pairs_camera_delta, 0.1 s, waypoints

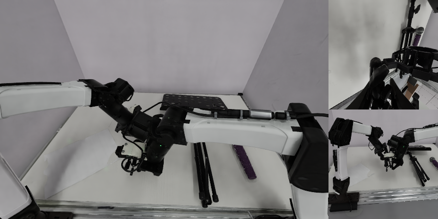R -60 197 486, -33 68 65, -10 66 -74, 0. L -89 95 567, 56 65 52, 83 -42 -37, 36. Camera 591, 2 -75 -66

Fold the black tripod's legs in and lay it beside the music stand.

R: position x=-9 y=+2 z=-5 rotation rx=-0.5 ry=-0.3 rz=+1.3 | L: position x=+3 y=-6 z=-2 rotation rx=+0.7 ry=+0.3 rz=-1.2 grip=-36
